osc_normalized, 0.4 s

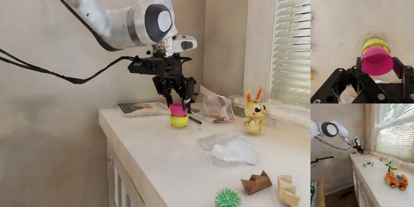R 787 217 67, 33 2 -94, -10 100 -1, 59. Camera 217 -352 238, 63 75 -20, 77 -64 0

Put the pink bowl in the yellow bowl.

[0.001, 0.003, -0.039, 0.000, 0.000, 0.000, 0.56]
